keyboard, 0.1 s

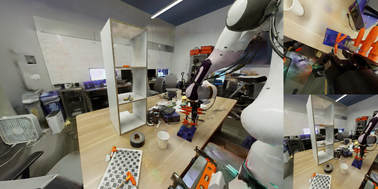R 434 409 674, 5 99 9, 41 -11 91, 38. Camera 602, 0 28 96, 100 1 0

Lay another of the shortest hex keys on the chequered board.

> f1 s1
